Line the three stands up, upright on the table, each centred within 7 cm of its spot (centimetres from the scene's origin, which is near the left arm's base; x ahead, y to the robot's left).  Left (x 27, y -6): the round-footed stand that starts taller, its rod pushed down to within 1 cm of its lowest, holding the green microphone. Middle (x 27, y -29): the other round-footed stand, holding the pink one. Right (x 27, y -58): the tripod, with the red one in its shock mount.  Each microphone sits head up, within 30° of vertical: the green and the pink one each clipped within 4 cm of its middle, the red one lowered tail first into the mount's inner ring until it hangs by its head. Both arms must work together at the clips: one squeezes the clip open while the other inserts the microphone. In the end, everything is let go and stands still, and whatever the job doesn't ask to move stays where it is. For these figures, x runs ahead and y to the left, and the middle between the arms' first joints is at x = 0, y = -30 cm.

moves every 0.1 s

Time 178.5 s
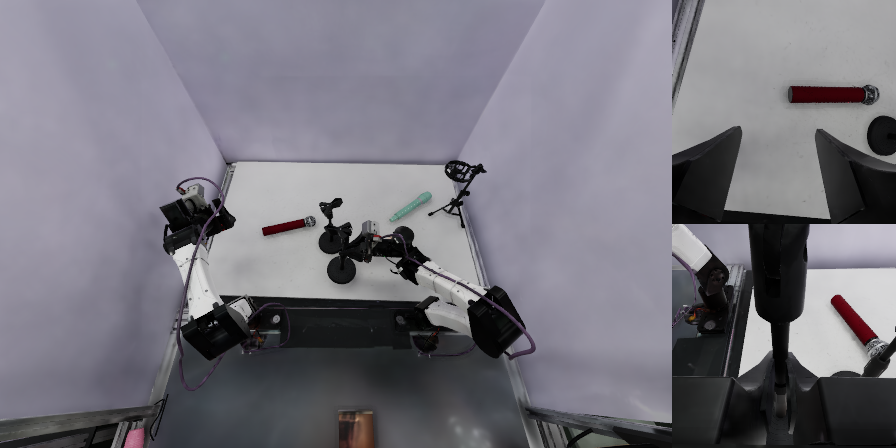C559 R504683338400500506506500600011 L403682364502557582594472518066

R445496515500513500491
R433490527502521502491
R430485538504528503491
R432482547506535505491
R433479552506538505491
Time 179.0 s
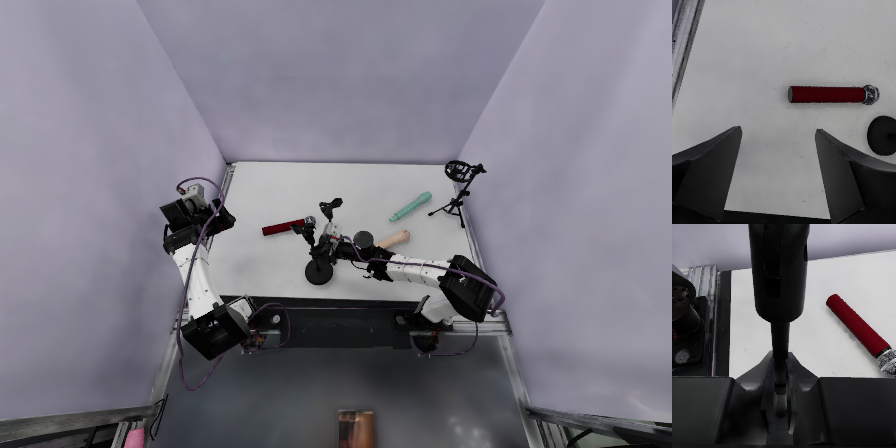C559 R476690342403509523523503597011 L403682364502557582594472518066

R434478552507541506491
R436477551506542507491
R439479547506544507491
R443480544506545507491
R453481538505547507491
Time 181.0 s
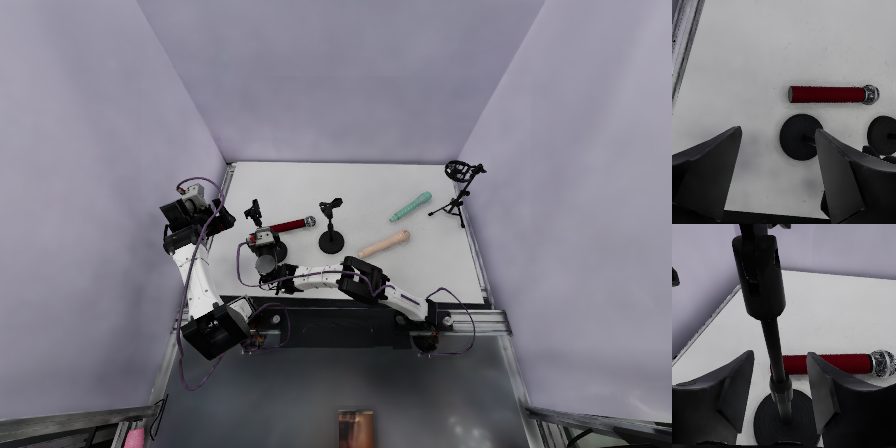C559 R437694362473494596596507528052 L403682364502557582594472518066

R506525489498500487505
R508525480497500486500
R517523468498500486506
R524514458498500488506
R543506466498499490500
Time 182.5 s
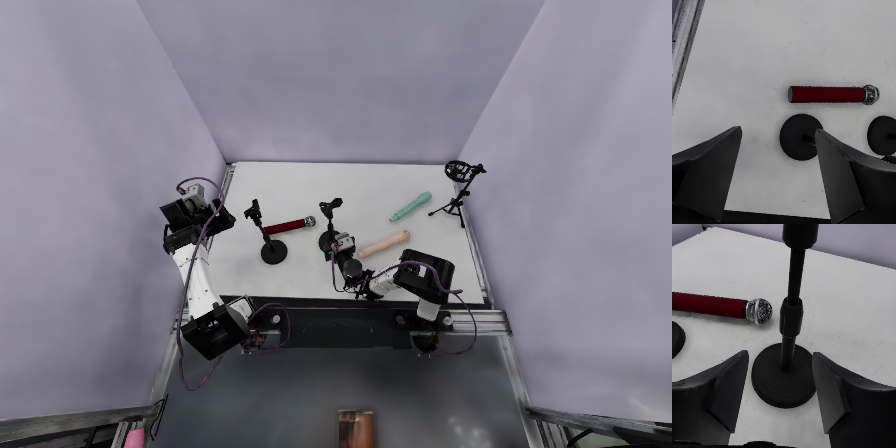C559 R500707363461501592592497539060 L403682364502557582594472518066

R511506509500488501500
R498503498500489500500
R495504493499491499500
R499508493498494497500
R502510495497497496500
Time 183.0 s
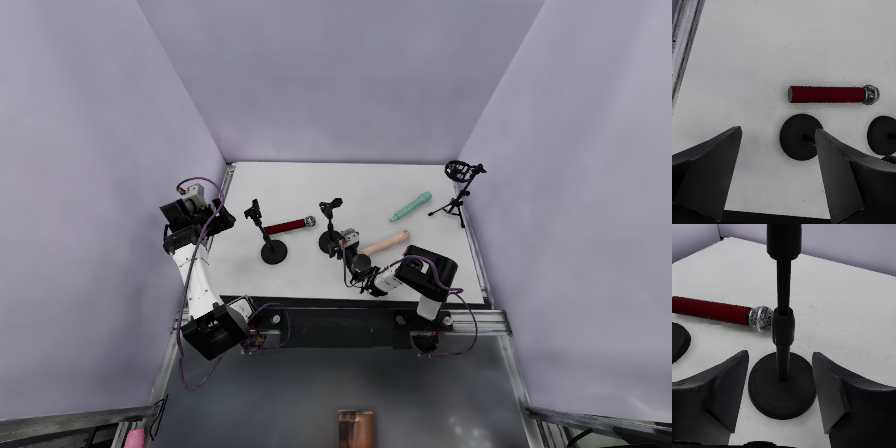C559 R500706364453497588588500547060 L403682364502557582594472518066

R504511496497498496500
R505511497497499496500
R504510497497499496500
R503509499498500496500
R502507499498500497500
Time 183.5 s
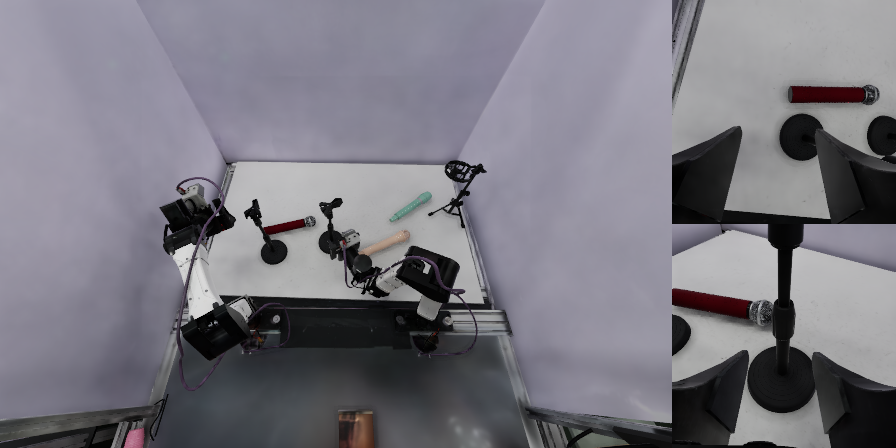C559 R501707363452499588588499548060 L403682364502557582594472518066

R501505500
R501503500
hold
hold
R500498501
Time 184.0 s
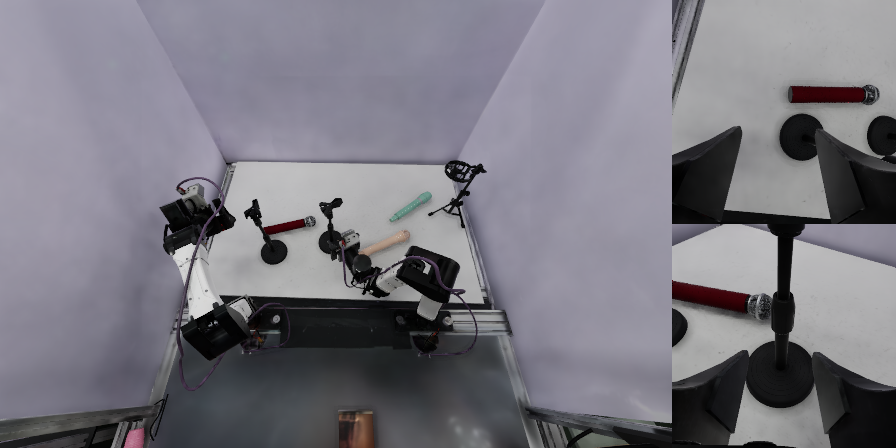C559 R501709363452502587587498548060 L403682364501557582594472518066

R500498501
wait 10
R498499504
R496499508
R491499516
R485499523
R480501529
R479506530
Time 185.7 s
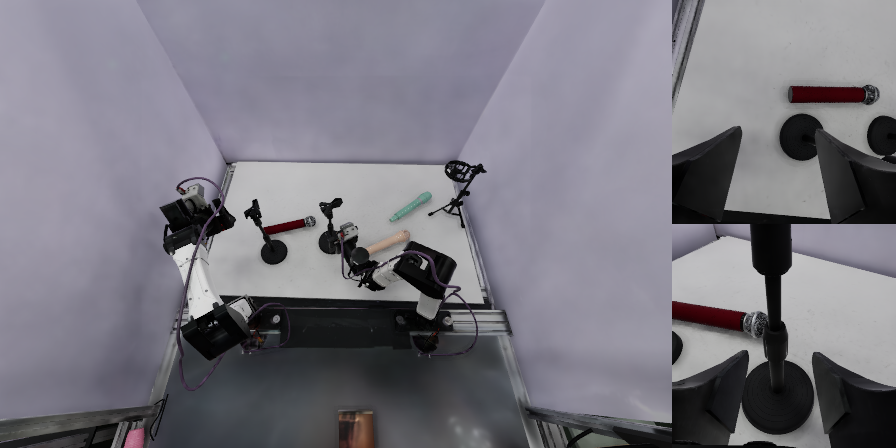C559 R499706371453498588588500547060 L403683364501557582594472518066

R481509526498498497500
R483511522498498496500
R487512513498498496500
R490513507498498496500
R494513502498499496460
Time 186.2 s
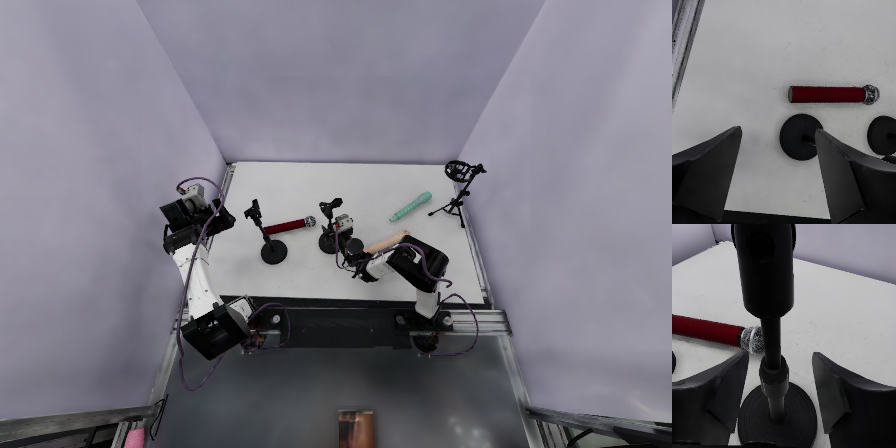C559 R495706377453498588588500547055 L403683364501557582594472518066

R495512500498499496460
R496511500498499496460
R498511500498500496477
R498511499498500496478
R498511499498500496478
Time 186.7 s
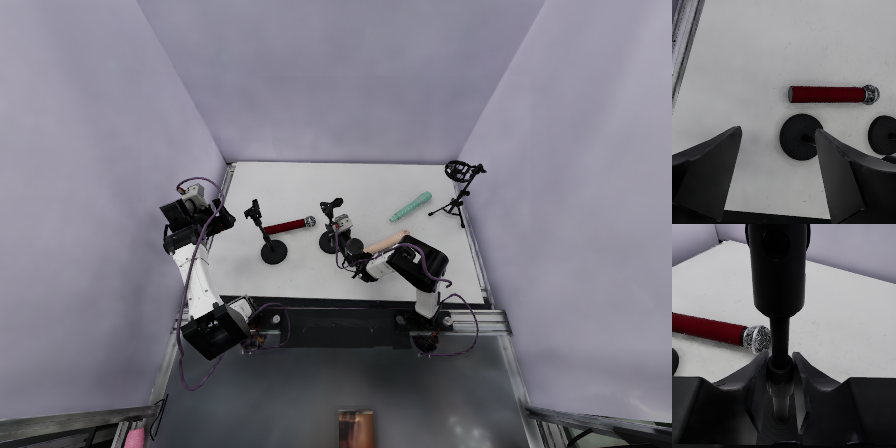C559 R494706377452498588588500548024 L403683364501557582594472518066

R498511499498500496490
R498511500498500496490
R498507500498500496490
R499502500498500496490
R499490500498500496490
R499479500498500496490
R500476500499500497490
R499473500
R498474502502500502490
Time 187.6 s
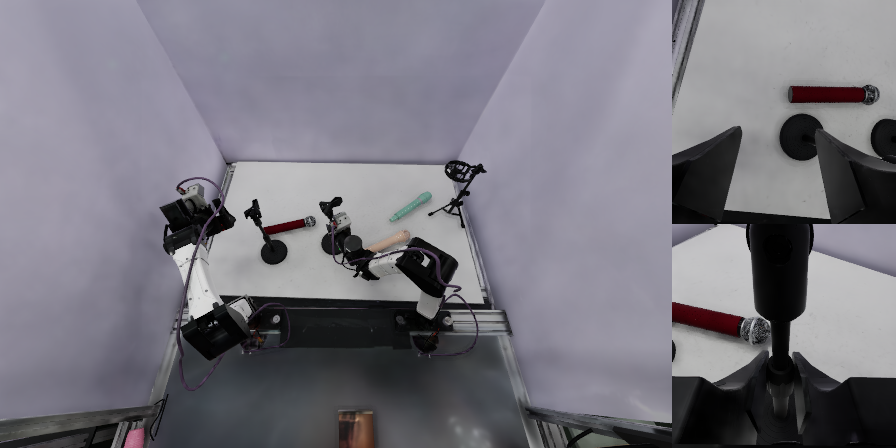C559 R495705377452506587587497548024 L403683364501557582594472518066

R496474502504500504490
R496474503504500505490
R495474502505500505490
R496474503505500505490
R496474502505500505490
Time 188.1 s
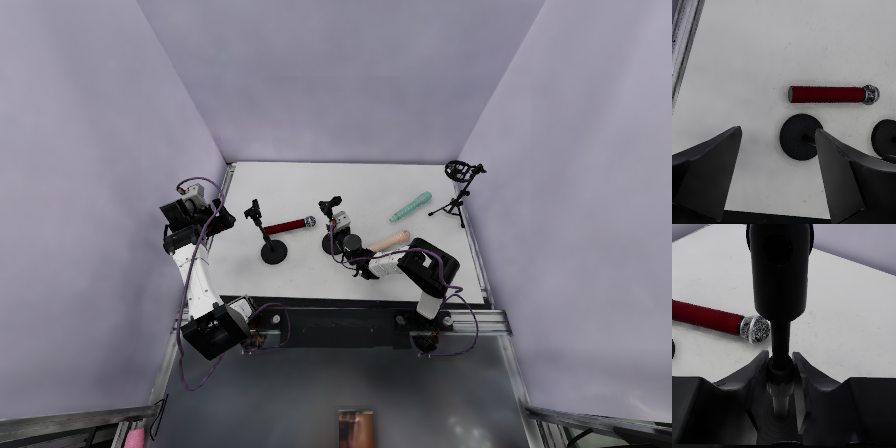C559 R495705377452508587587496549024 L403683364501557582594472518066

R497475503505501505490
R497475502505500506490
R497476503505501506490
R497476503505501507490
R497478503505501506490
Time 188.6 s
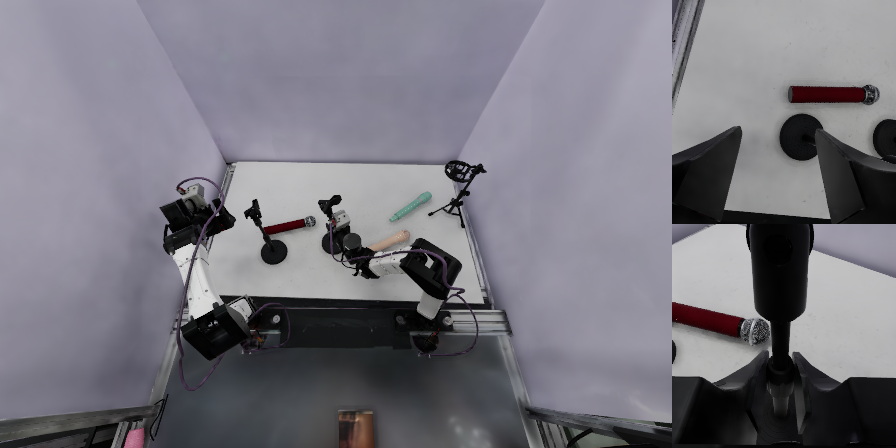C559 R495703377452507587587496548024 L403683364501557582594472518066

R498482503505501505490
R499488502504500504490
R499494501502500503490
R500497500
hold
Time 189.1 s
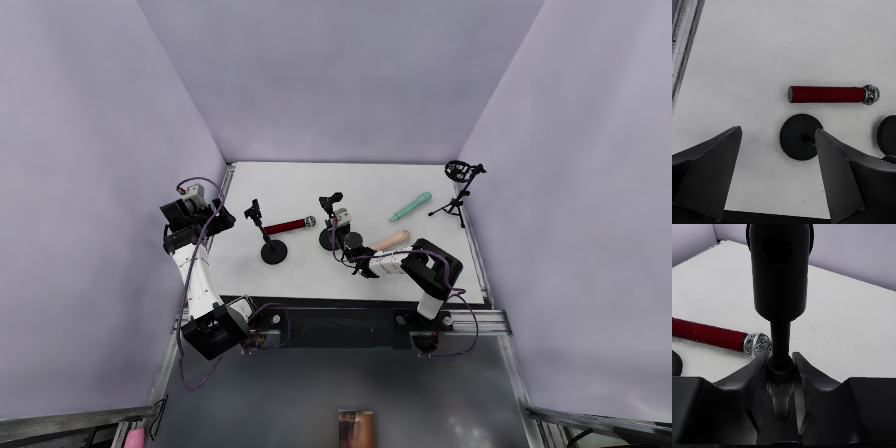C559 R494699378452502588588498548024 L403683364501557582594472518066

R500502500
R500503500
R500503499
R502509497497500496490
R505516494495499493490
R514509484496501495490
R522501474498502498490
R527509469500503500490
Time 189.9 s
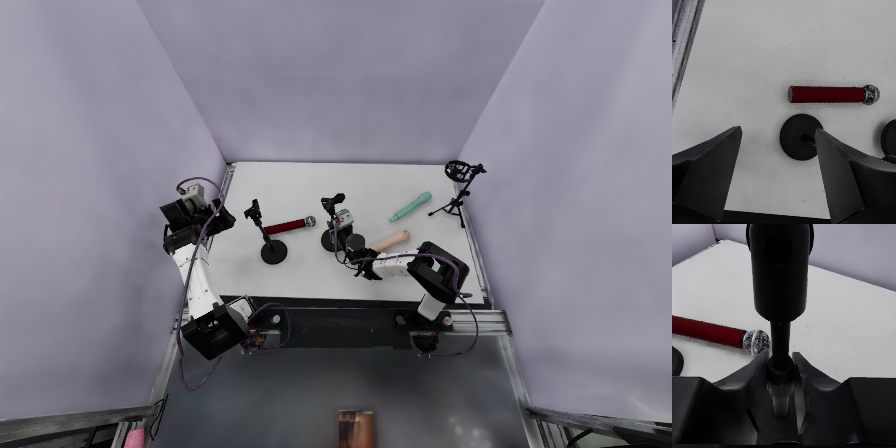C559 R496697375453502588588498547024 L403683364501557582594472518066

R528521469500504500490
R520536481499503499490
R514545490498503497490
R507542497498502497490
R504539497498501497490
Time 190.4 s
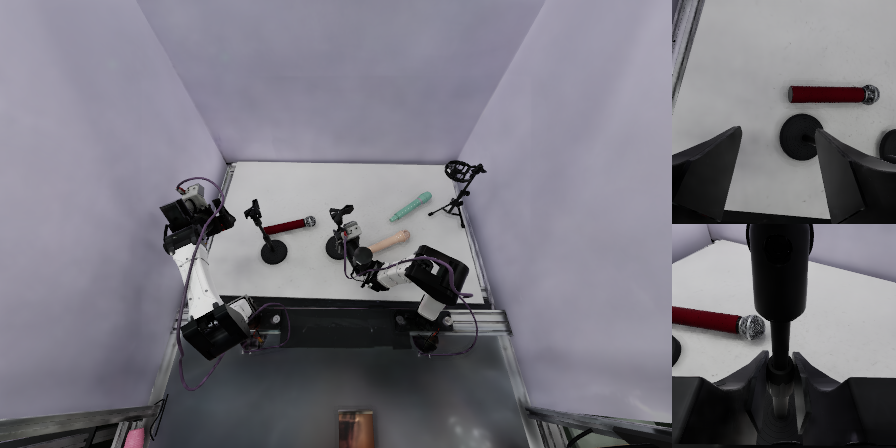C559 R502703369456499590590500544024 L403683364501557582594472518066

R504531496498500497490
R504525495498500497490
R504520495498500497533
R505521494497500496533
R505523493496499494531
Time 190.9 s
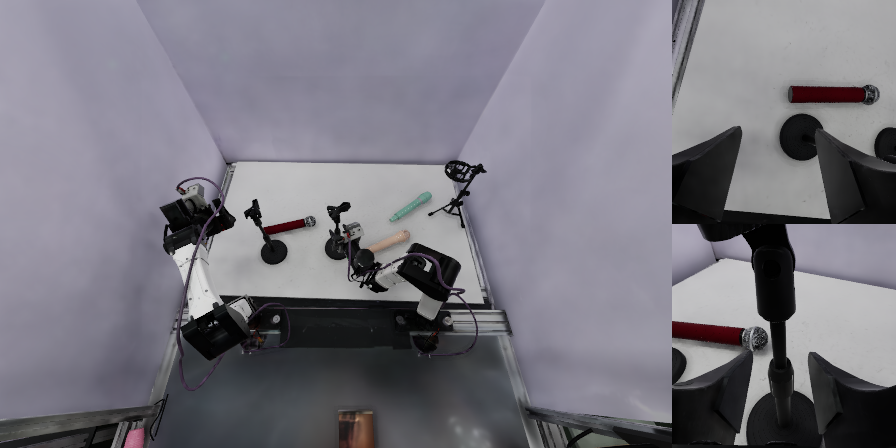C559 R502701369457491590590505544053 L403683364501557582594472518066

R506537491493499488500
R511543480491499485500
R516545470490499484500
R526549457488500483500
R533551451487501483500
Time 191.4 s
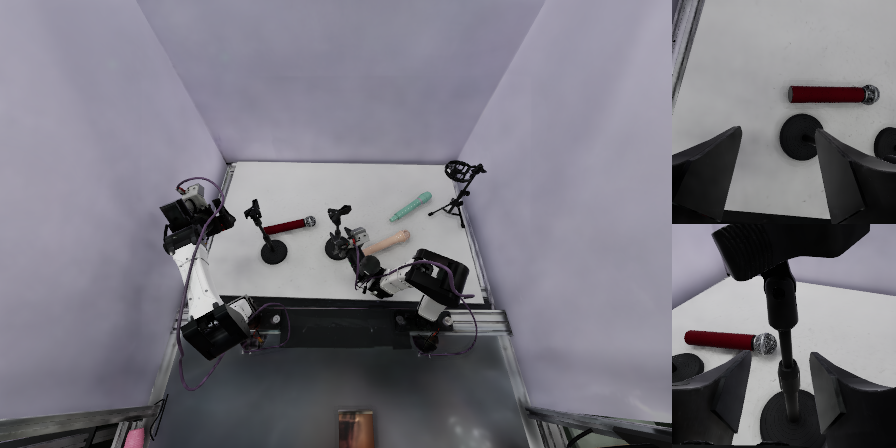C559 R504695361456485589589510545055 L403683364501557582594472518066

R543558462480506487514
R549565476474511490514
R561572501467517493510
R570581516461521495500
R579588524456524494500
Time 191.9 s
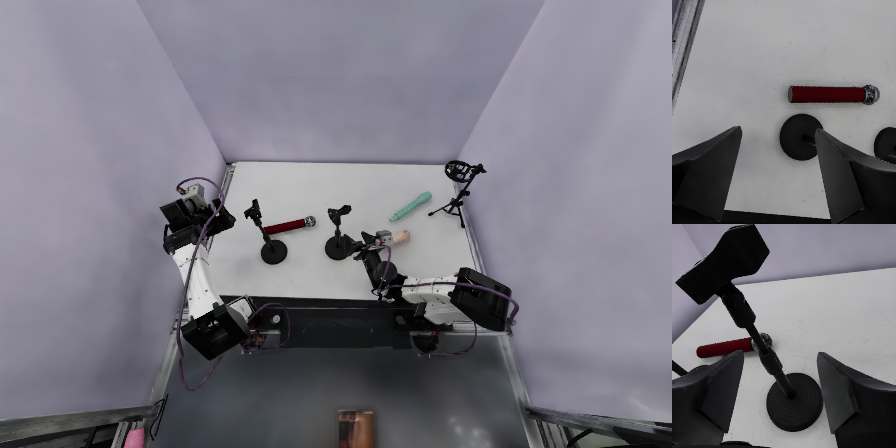C559 R521691359472491595589535530069 L403683364501557582594472518066

R580595522452525494500
R570598513448522494500
R565593508444522497500
R558588500441523500500
R553587492437523502500
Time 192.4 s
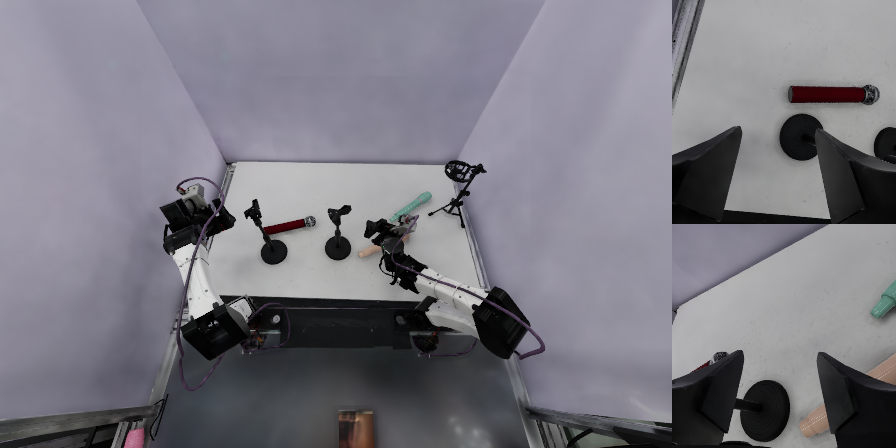C559 R541697371496518598585552494069 L403683364501557582594472518066

R548588484433523503500
R546590479430524504500
R542592473427525504500
R539591466425525504500
R534587460425525504500
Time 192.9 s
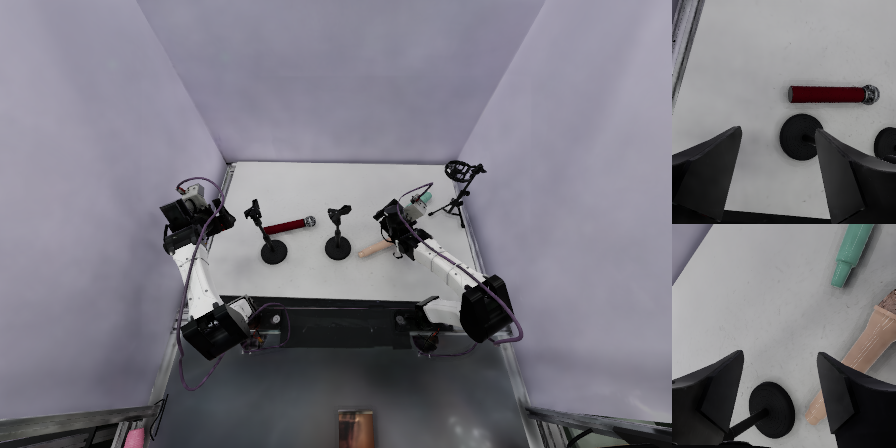C559 R549702379509555583572555457069 L403683364501557582594472518066

R531582454426525503500
R528576448429524502500
R526569442432522500500
R522559437442517498500
R519549436451513496500
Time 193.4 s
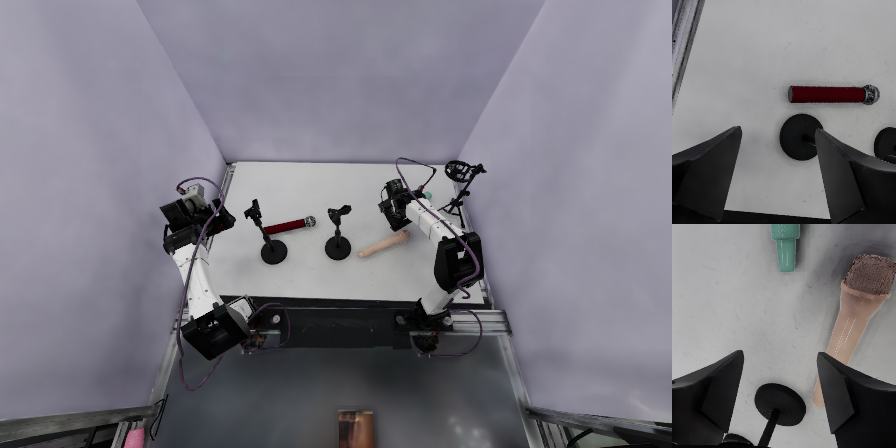C559 R555714384515590541549529418069 L403683364501557582594472518066

R517542434459508495500
R516536438465505494500
R515534443469504494500
R515534446470503493500
R515533448471503493500
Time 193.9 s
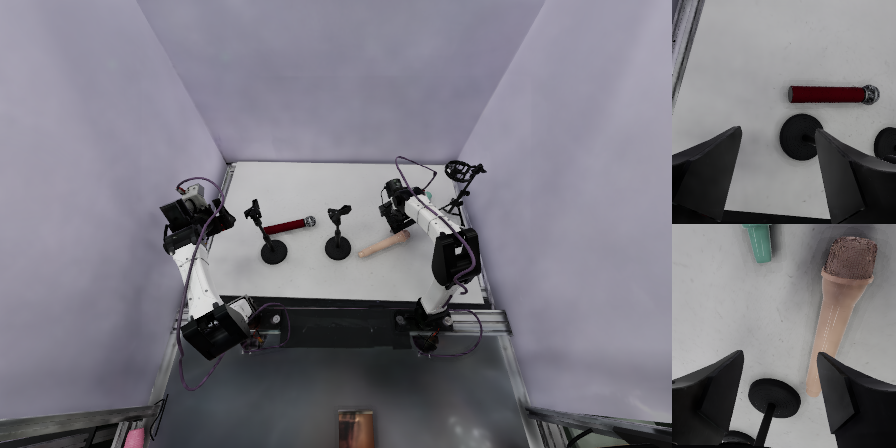C559 R555717381515594531546521414069 L403683364501557582594472518066

R515531450473502493500
R514522454477502494500
R512513460482501495500
R511508465485500496500
R509506470487500496500
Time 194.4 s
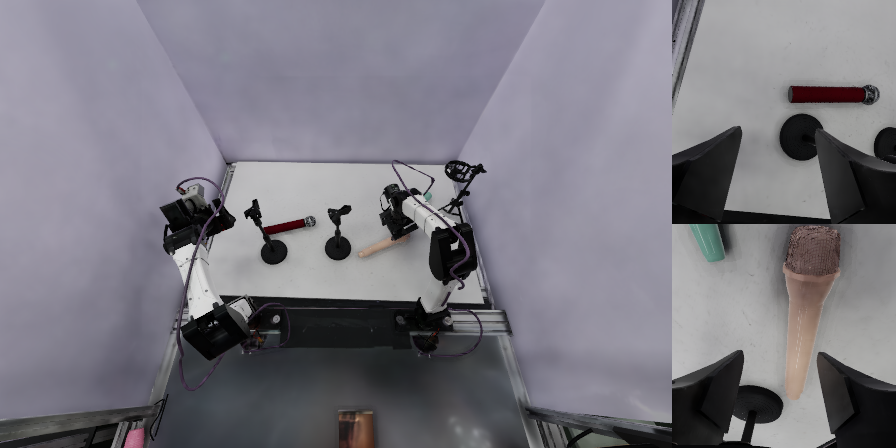C559 R557723374519597517545507411069 L403683364501557582594472518066

R508504476490500497500
R505502482492499498500
R504501487495499498500
R502499493497499499500
R501499497
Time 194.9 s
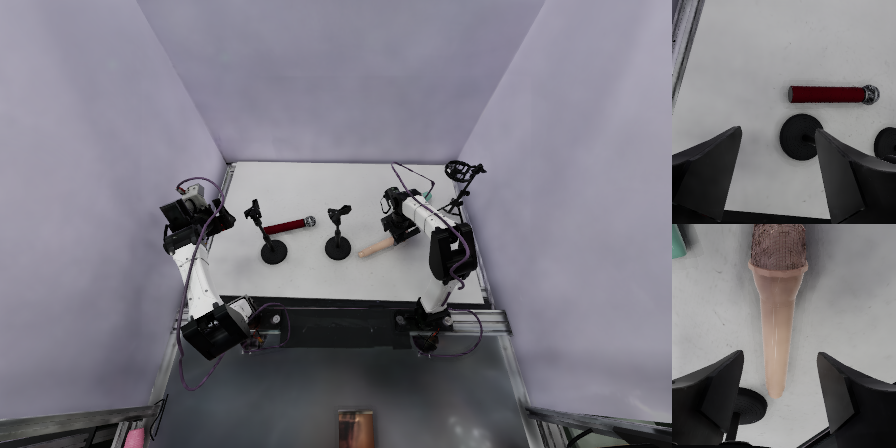C559 R558723369521597509545499411069 L403683364501557582594472518066

hold
R500499502
R499499502
R499499502
R499499502
R500499502
R500499502
R499499502
R500499502
R500499502
R501502503 L500490498502502501509
R502506503500501500500 L500480496503504502509
R505514506500502500500 L504456493509509503507
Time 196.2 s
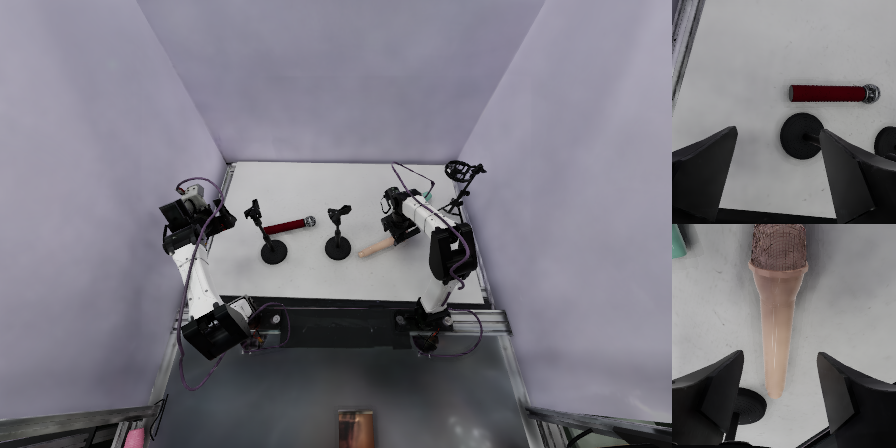C559 R558723369521597509545499411069 L403683363501558582594472518075

R508523508500504500500 L509432491516515505500
R510532509499504500500 L527421494525520505500
R509538509 L545422496531524504500
R507536508 L569437499534526500500
R505532507 L581443505536526498500
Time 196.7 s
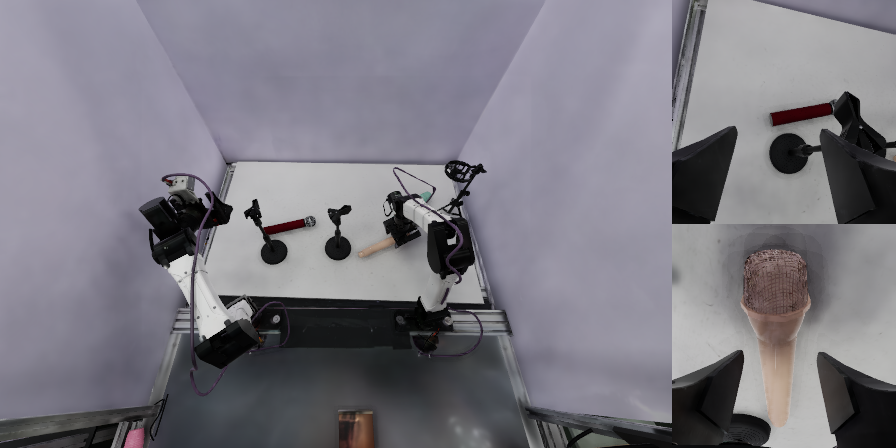C559 R562734371521597507541498409069 L412658362515531594597476492075

R503523506 L591458506534526494500
R502516506 L590465506531523492500
R501511504 L584470501529519490500
R500508502 L578471497528516489500
R501507500 L573477492527516488500
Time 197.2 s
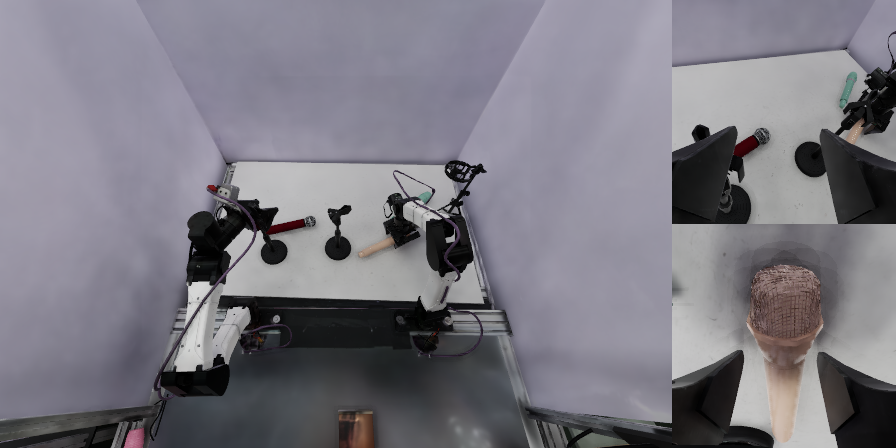C559 R562737373521597510542501409069 L451653360553500585583477449075

R501507498 L569483489526516488500
R501507498 L564498491525518490500
R501507497 L560509493524520492500
R501507497 L551523501522521496500
R501504498 L547532507520522499500
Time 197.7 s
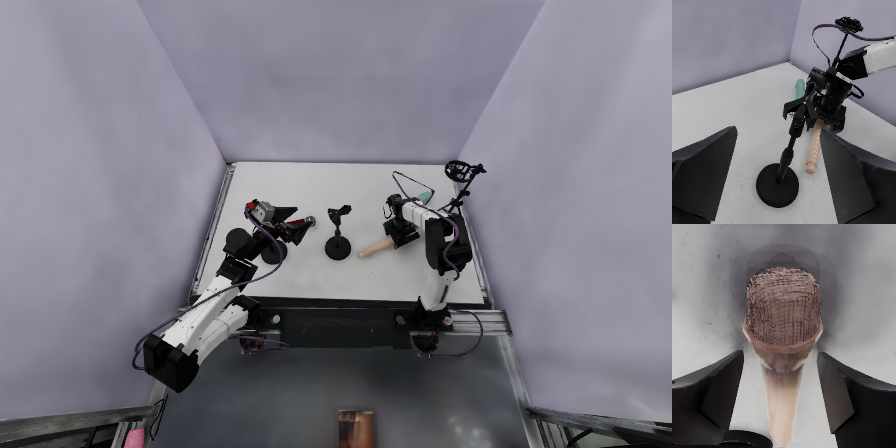C559 R563739372521597508542499409069 L476665358573483566563483425075

L540534508519522502500
L536528505519523503500
L525509498519519502500
L517491494520514499500
L508483492517509498500
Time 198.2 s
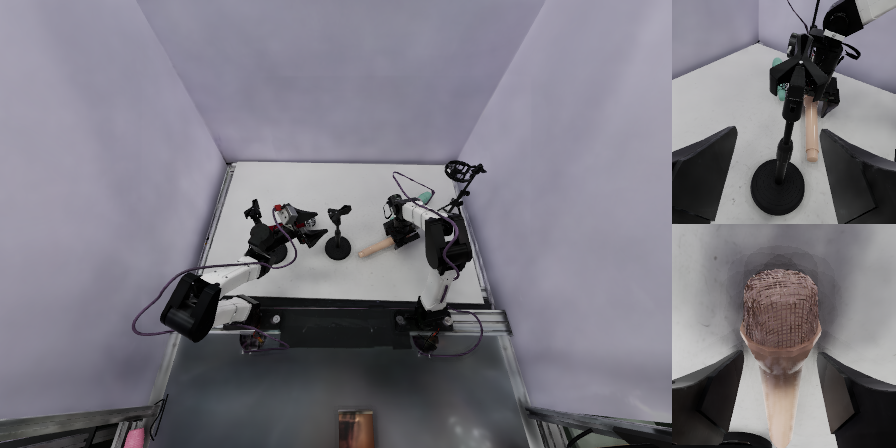C559 R563739372521597508542499409069 L488681363587484547546491412075

L504483492513505498500
L501489495508503499500
L501493496506502500500
L500495497504501500500
L500495498504501500500
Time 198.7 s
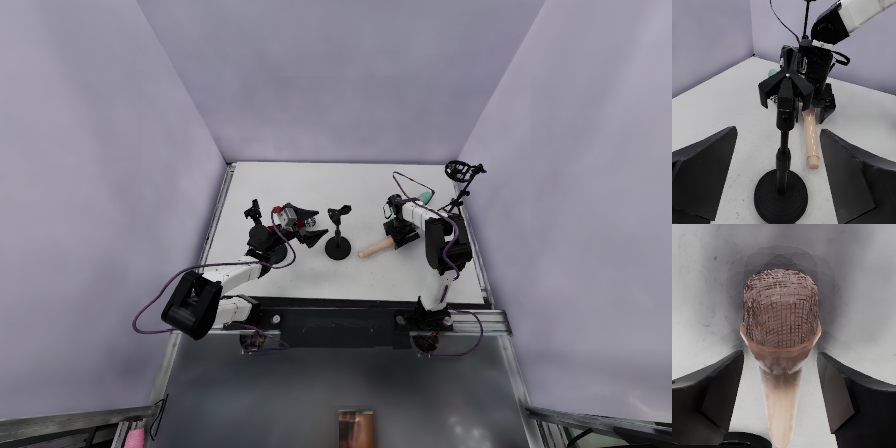C559 R563739372521597508542499409069 L489679362588480543543497410075

L500496498503500500500
L500497499
L500498499
L499498500
hold
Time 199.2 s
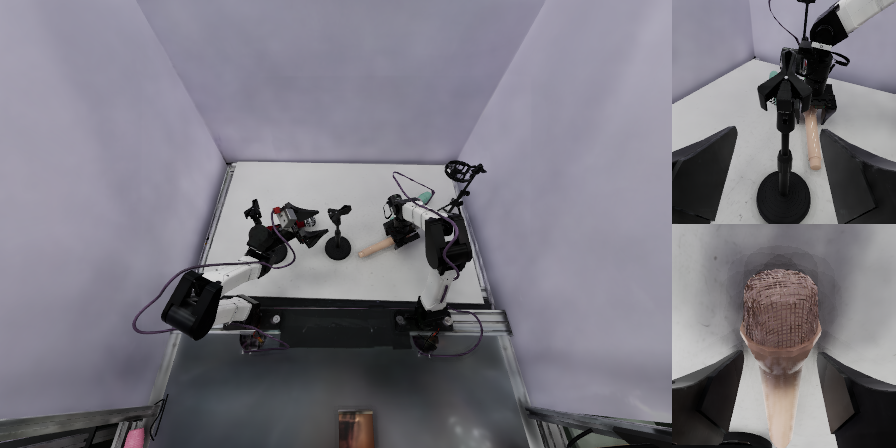C559 R563739372521597508542499409069 L489678362588479542543499410075

R499499500501500500460 L503499501500501499500
R499499500501500500460 L507499502500503500500
R499499500501500500460 L516498506500506500500
R500500500501500500466 L524497510499508500500
R500500500500500500467 L532491513499508499500
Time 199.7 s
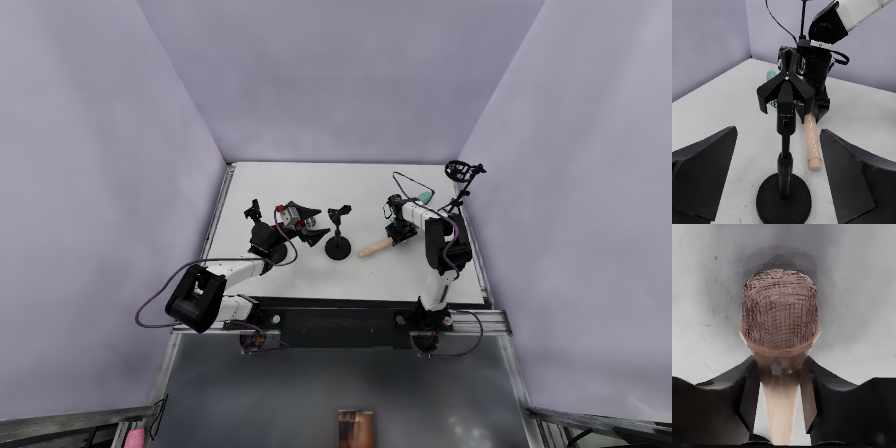C559 R563739372521597508542499409034 L492679364590480540540499408075

R500500500500500500467 L535486511501507498500
R500496500 L531486509501504498500
R500493500 L525488509
R500481500 L516492509
R500470500 L511494509
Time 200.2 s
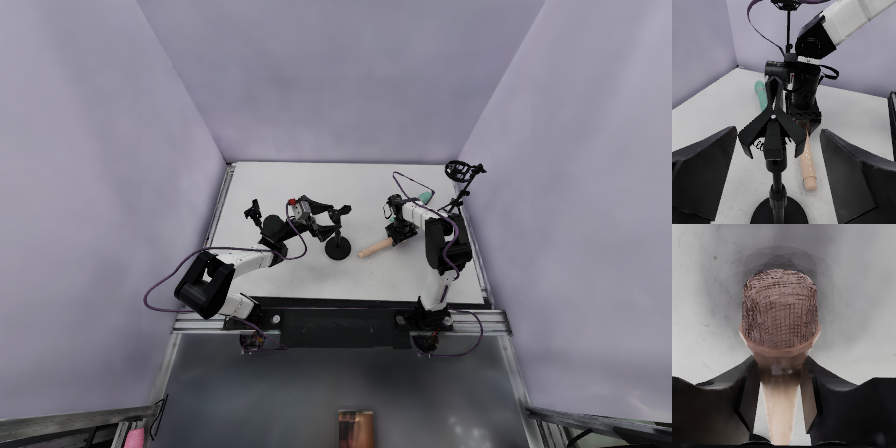C559 R563739372521597507542498409034 L501675365592478533534500406075

R500465500 L507497508
R500462503 L506498507
R500471502 L506498507
R500480500 L506498507
R500487499 L506498507
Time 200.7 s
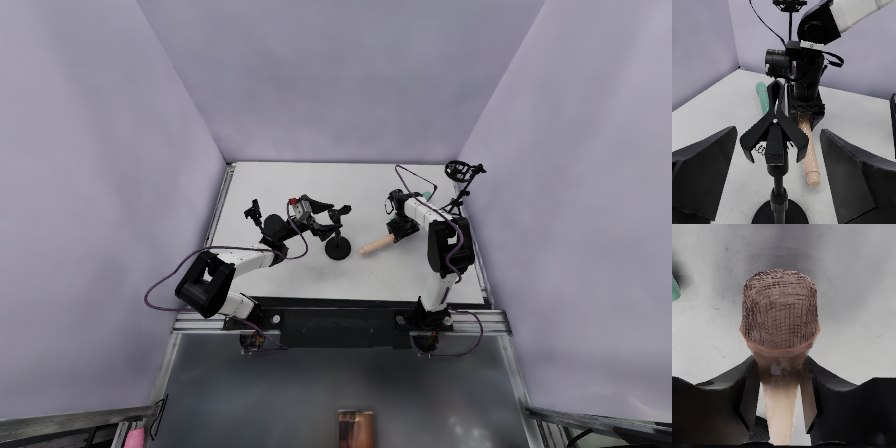C559 R563732372521597507542498409034 L501675366591478534535500406075

R500488501 L504499506
R500488503 L502502504
R500488504 L501503502
R499489504 L500502500
R499492502 L500501500
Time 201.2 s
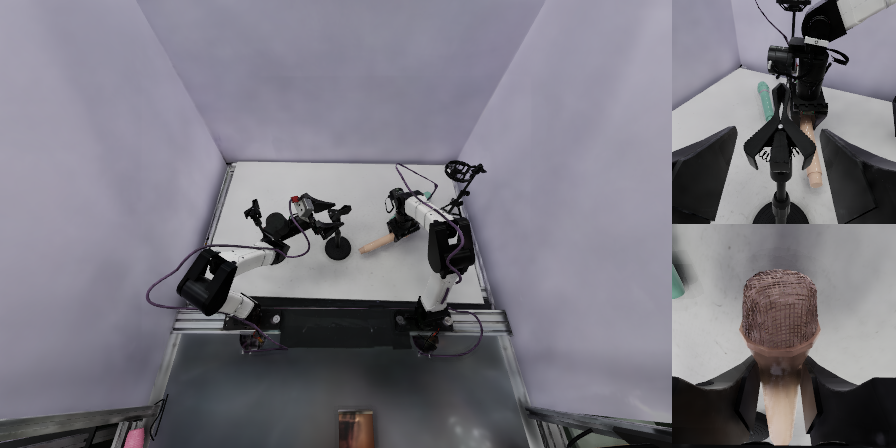C559 R563730372521597507542498409034 L502675367591479535536499407075

R500496501
hold
hold
hold
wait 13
L500499500500500500460
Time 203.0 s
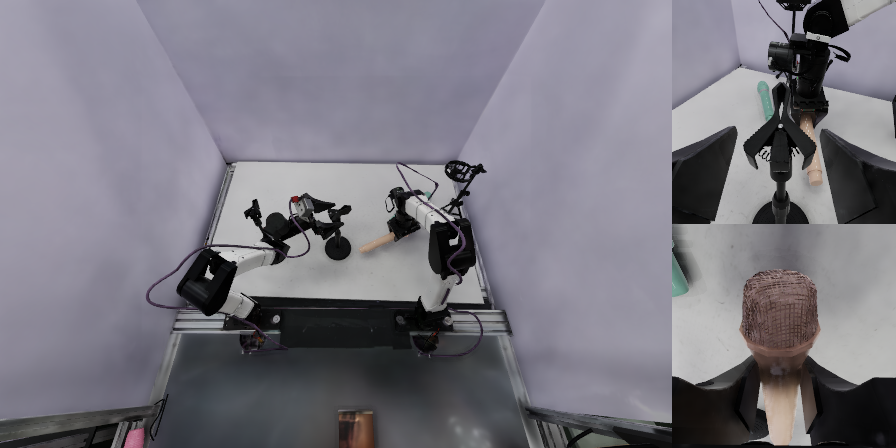C559 R563729372521597508542499409034 L502675367591479535536499407070

L499499500500500500460
L499499499500500500460
L499499500500500500460
L499499499500500500460
L499500500500500500474
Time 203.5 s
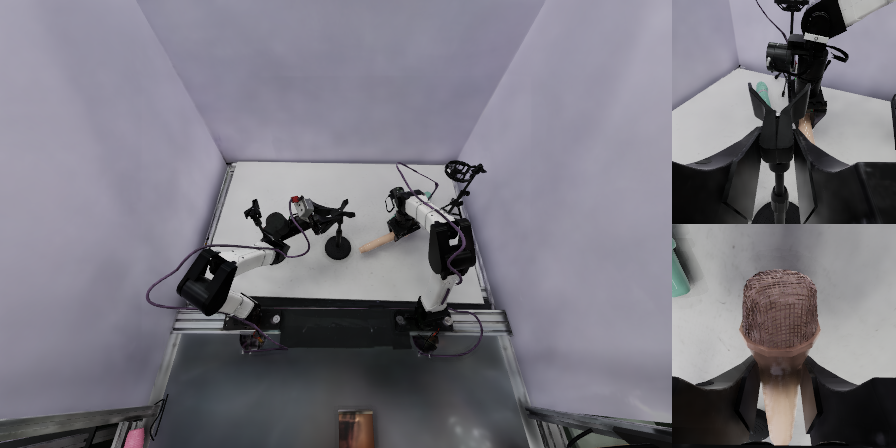C559 R563729373521597509542499409034 L502675367591479534535499406025

L499500499500500500475
L498500499500500500475
L496501497500500500475
L493503496
L492503495
L490504494
L490504495
L492503496
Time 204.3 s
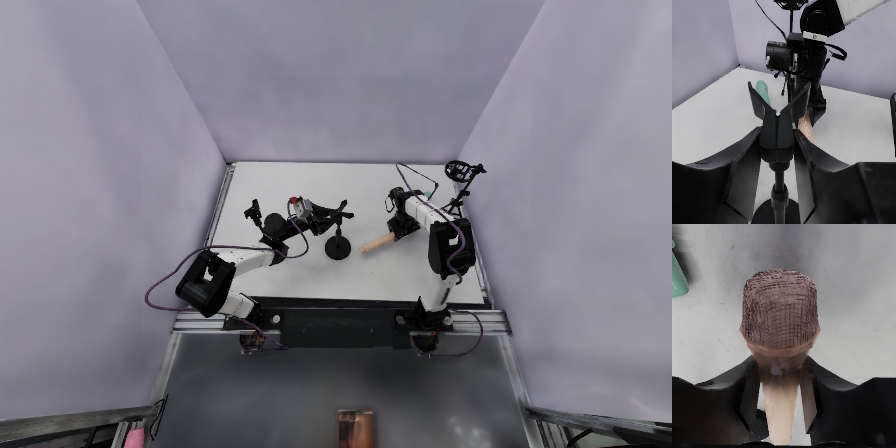C559 R563729373521597508542499409034 L501675366592479534535499406025

L494503497
L495502497
L495502497
L495502497
L495502497
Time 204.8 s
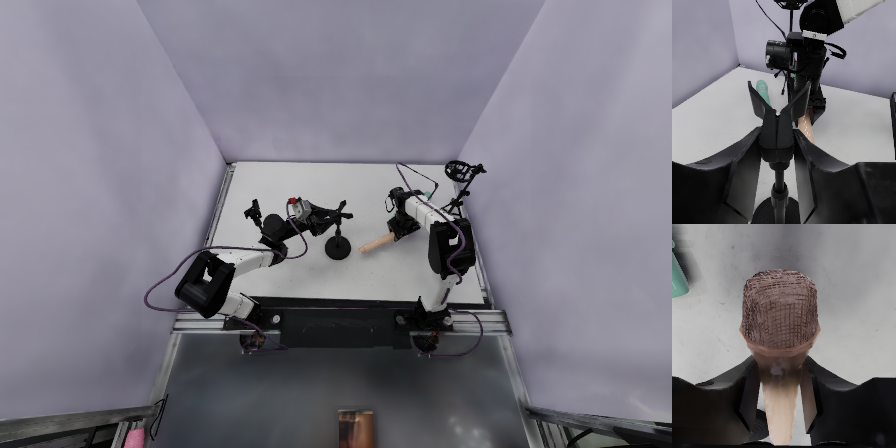C559 R563729373521597508542499409034 L501676366592479534535499406025

L497502498
hold
hold
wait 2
R497494500504497499490
R495489501507494498490
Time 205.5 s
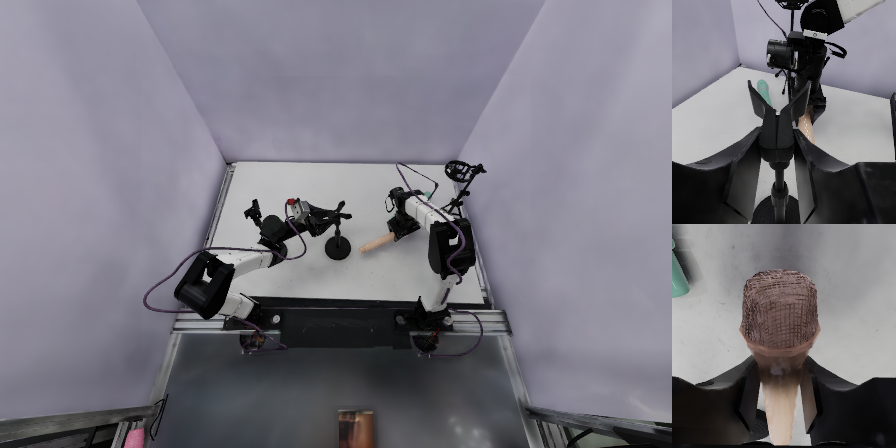C559 R563729373521597509542499409034 L500676365591478535535499406025

R490477502515486495490
R487465501523479491490
R485455500529473488490
R486451503532471486490
R488453505533471484490
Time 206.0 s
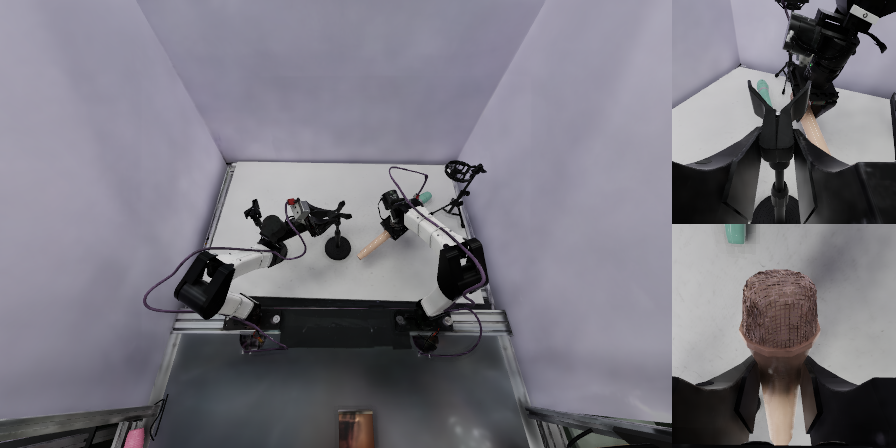C559 R555716372520590539565518426034 L500676365591478535535499406025

R489457508533471483490
R489460508533471482490
R488458510534471483490
R486457511536472483490
R484454512537471484490
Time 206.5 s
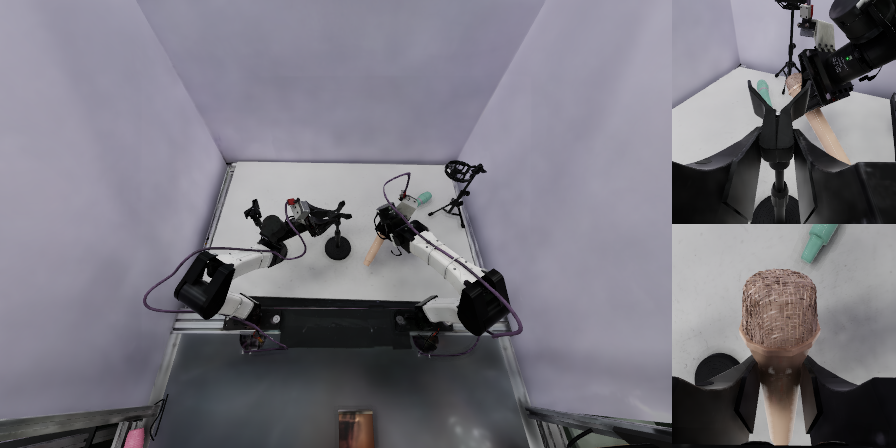C559 R549705371512569571589525461034 L500676365591478535535499406025

R481451512538471485490
R479447513538471486490
R475440513539471488490
R471434512540471489490
R464426510540469489490
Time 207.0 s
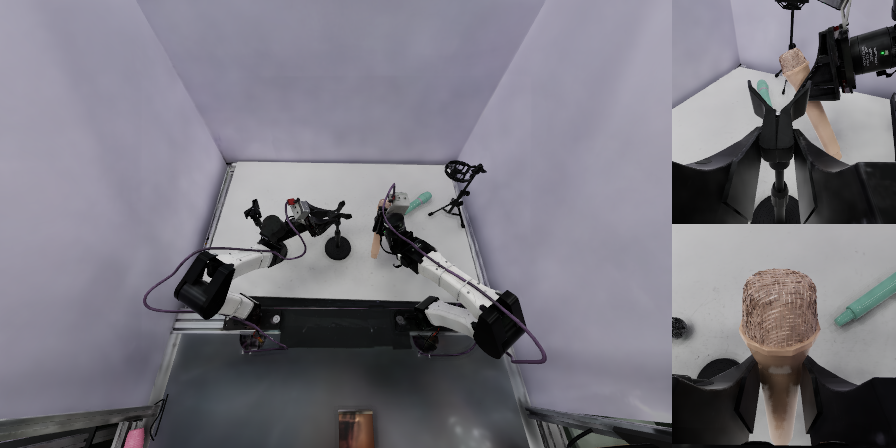C559 R542691374491538592599516504034 L500676365591478535535499406025

R458420507540468489490
R452415503539467489490
R448411499539466489490
R449412496537469491490
R451416495535472493490
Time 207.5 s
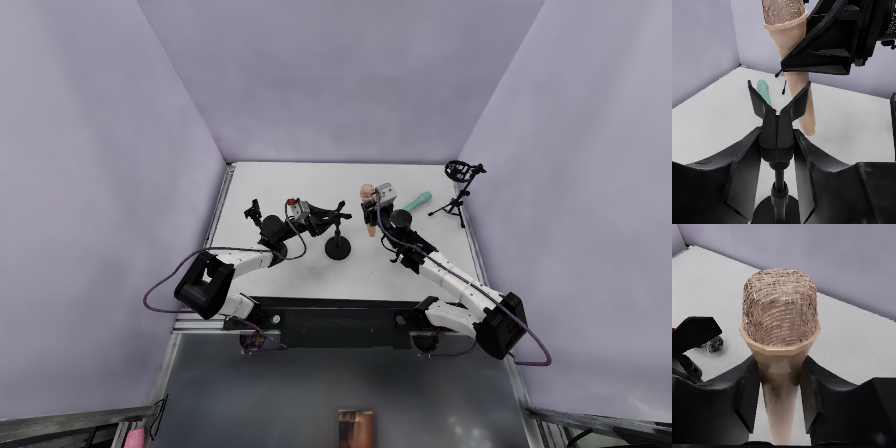C559 R526666376456506589589491545034 L500676365591478535535499406025

R465438494527480496490
R476458494519486498490
R487470495513492501490
R492474496510495503490
R494475497509496504490
